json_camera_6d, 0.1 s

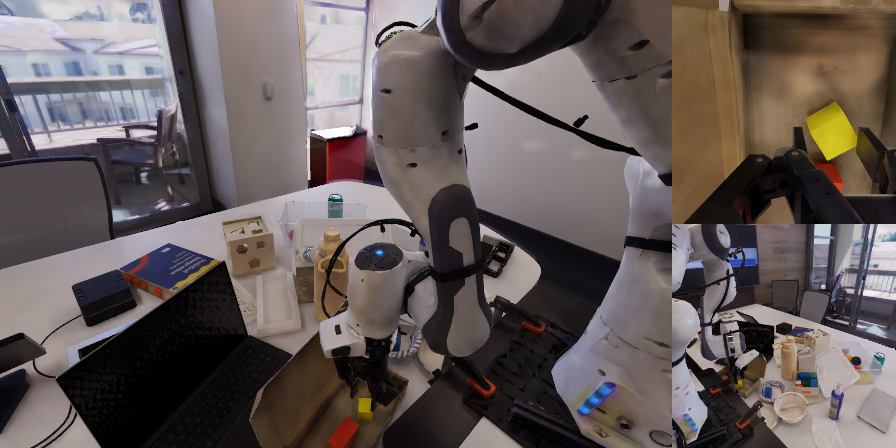R 56 346 649, -2 87 49, 82 29 -49, 42. Camera 662, 2 -88 -48
{"arm": {"position": [0.056, 0.346, 0.649], "rotation": [0.571, -0.391, 0.721, 0.820, 0.290, -0.492], "gripper": 0.042}}

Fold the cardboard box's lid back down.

{"arm": {"position": [0.044, 0.294, 0.603], "rotation": [0.572, -0.391, 0.721, 0.820, 0.287, -0.495], "gripper": 0.009}}
